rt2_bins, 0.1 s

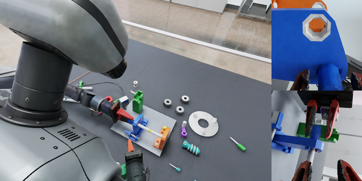R 186 -77 155, 72 62 -32, 24 20 95, 21. L 292 -5 105, 0 -100 0, 1 0 100, 33. Camera 4 -197 696, 57 33 -76, 50 -87 0

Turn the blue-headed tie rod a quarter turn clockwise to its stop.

0 128 128 128 128 128 128 193 128 127 128 128 128 128 152
